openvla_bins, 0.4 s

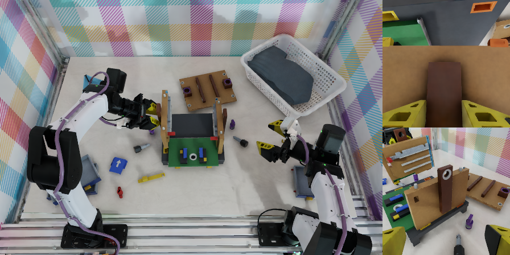R 228 24 880, -78 -39 48, 59 -71 38, 69. L -110 -31 958, 78 25 58, -1 -91 41, 30. Camera 967, -1 -50 -87

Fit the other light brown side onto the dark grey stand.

128 128 128 128 128 128 189 128 132 135 128 128 128 0
